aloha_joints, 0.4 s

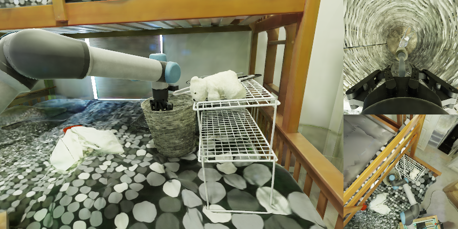R joints -168 -41 53 -104 -89 2, 762 309 192, 3 2 -100, 18 -98 -2, 50. Camera 250 -473 532, 56 76 -32, 80 -60 -3
[-2.925, -0.720, 0.933, -1.817, -1.552, 0.039, 0.59]

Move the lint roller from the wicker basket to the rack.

[-2.925, -0.716, 0.935, -1.822, -1.552, 0.043, 0.00]
